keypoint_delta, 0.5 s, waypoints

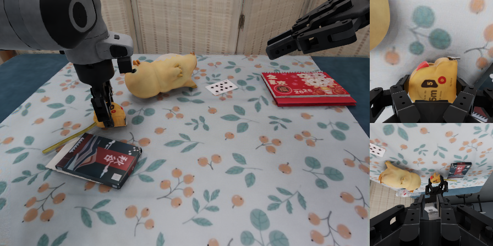R 144 127 320, -77 58 28, -35 -1 -94, 21. L -193 337 414, 0 100 0, 22 0 -98, 66. Camera 357, -1 66 75, 100 1 0

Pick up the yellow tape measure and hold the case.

R500500500500500500500500500 L503472499490500539508500462
